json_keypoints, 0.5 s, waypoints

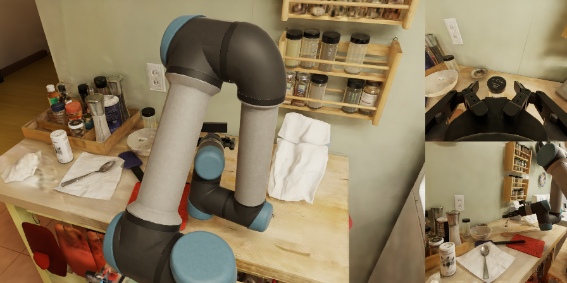R 521 143 113, 89 25 -38, 26 -96 -1, 85. Camera -343 -120 739, 78 24 -58, 29 -96 0
{"arm": {"points": [413.8, 113.7, 158.1, 507.0, 194.0, 113.0, 534.7, 92.8, 112.4]}}

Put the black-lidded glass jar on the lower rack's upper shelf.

{"arm": {"points": [420.9, 115.2, 151.6, 515.5, 195.7, 110.2, 543.2, 94.5, 109.5]}}
